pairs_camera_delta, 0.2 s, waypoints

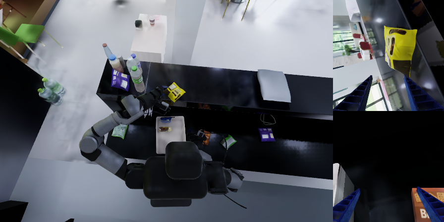R 264 164 1212, 14 -66 73, 96 28 7, 102. L -8 -129 900, 62 -38 69, -37 64 67, 61. Camera 1281, 1 -36 -93

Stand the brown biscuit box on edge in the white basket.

R: position x=+41 y=+45 z=+5 rotation rx=-0.1 ry=+5.2 rz=+2.3 grip=+1 | L: position x=+0 y=+0 z=+0 grip=+1
